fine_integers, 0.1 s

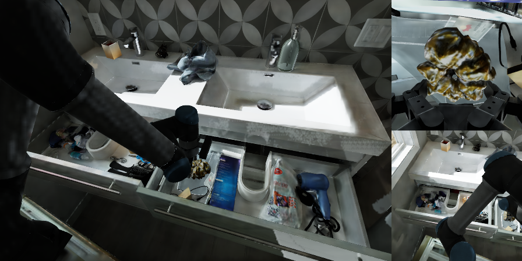R 442 -307 -214, -7 1 -100, -100 0 7, 85. Camera 18 -502 480, 66 25 -71, 29 -95 -6
44230,-30662,-21448,21843,-21895,-859,8463

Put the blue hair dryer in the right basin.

44338,-30749,-18398,21828,-21891,-863,8452
